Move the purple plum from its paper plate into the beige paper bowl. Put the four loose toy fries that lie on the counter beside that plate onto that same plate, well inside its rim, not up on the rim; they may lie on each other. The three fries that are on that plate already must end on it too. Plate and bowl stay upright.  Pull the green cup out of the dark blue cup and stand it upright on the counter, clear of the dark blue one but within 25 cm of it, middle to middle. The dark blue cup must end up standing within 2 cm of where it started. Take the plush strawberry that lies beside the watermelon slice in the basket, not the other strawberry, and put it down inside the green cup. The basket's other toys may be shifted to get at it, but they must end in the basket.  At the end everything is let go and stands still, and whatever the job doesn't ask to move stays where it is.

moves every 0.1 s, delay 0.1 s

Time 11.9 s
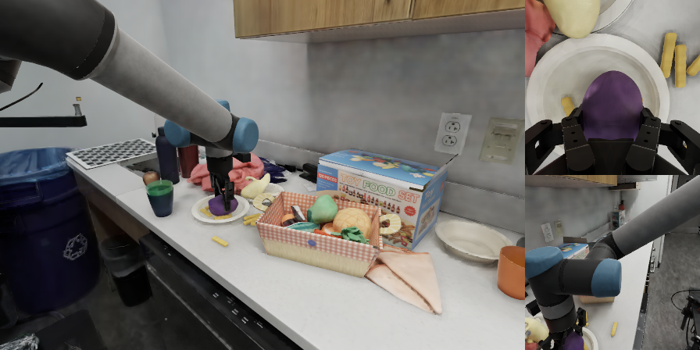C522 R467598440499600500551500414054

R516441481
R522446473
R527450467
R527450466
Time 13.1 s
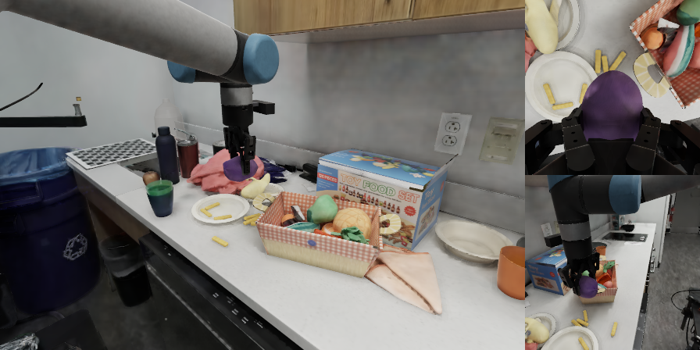C522 R484561420499600500551500414054

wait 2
R508500498501502499490
R531500494503508499490
R565500485507516499490
R598500472510523498490
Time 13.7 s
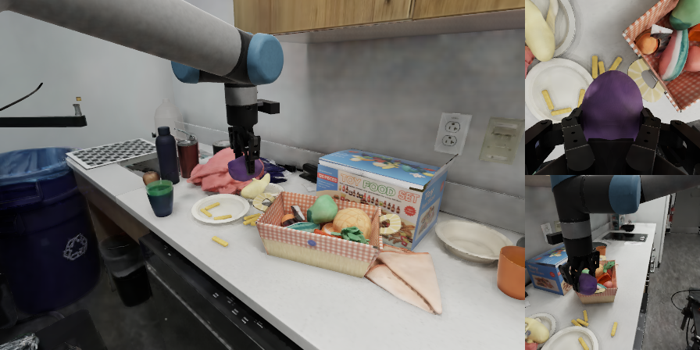C522 R493561418501600503544503410054

R622500456512528497490
R635499439513532496490
R590499456509522497490
R589499444510522497490
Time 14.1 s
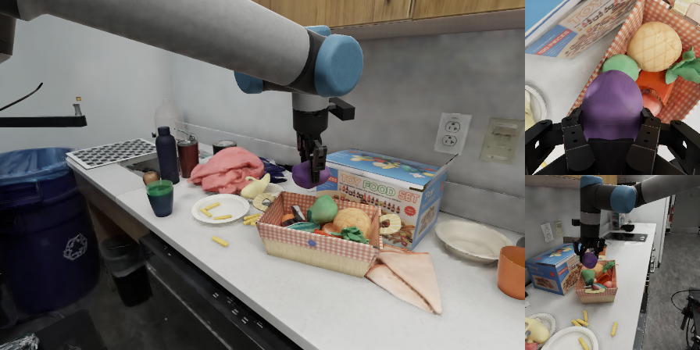C522 R537560400509598517511516402054

R594498431510523496490
R584499436509521496490
R572498435507519496490
R565498433507518496490
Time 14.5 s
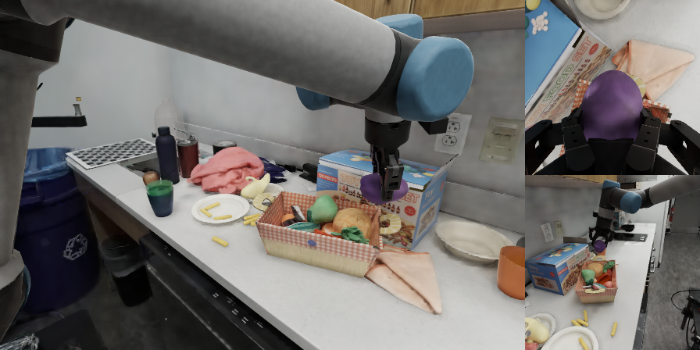C522 R562559382517596523491525403054

R575496417508521495490
R545499445505513496490
R520500475502506498490
R505502494
